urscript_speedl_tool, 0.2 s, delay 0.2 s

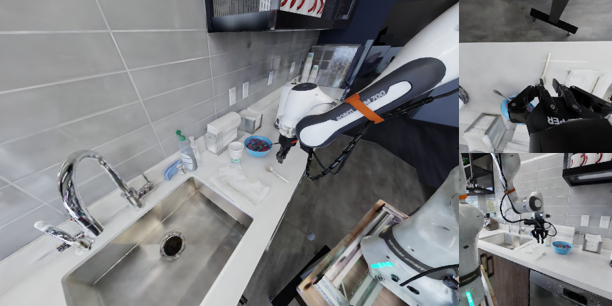R 241 471 494, 5 99 11, -62 12 -77, 31. Camera 596, -2 65 76, 100 3 0

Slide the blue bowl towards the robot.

speedl(in_tool([-0.155, -0.055, 0.019, 0.36, -0.16, -0.52]), a=5)
rq_move(168)
